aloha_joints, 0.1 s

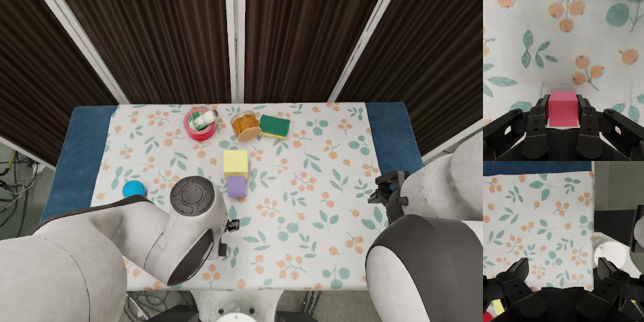R joints 0 -41 1 -155 0 113 45, 326 -245 306, -1 -1 -100, -100 -2 1, 85. L joints -24 6 -3 -158 0 164 108, 347 69 53, 0 0 -100, 1 100 0, 32. Camera 242 -17 773, 39 3 -92, 5 -100 -2
[-0.427, 0.109, -0.049, -2.751, 0.006, 2.858, 1.889, 0.38, 0.007, -0.713, 0.012, -2.698, -0.005, 1.973, 0.786, 1.00]

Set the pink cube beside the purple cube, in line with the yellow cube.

[-0.435, 0.134, -0.047, -2.705, 0.028, 2.834, 1.854, 0.00, 0.007, -0.713, 0.012, -2.698, -0.005, 1.973, 0.786, 1.00]
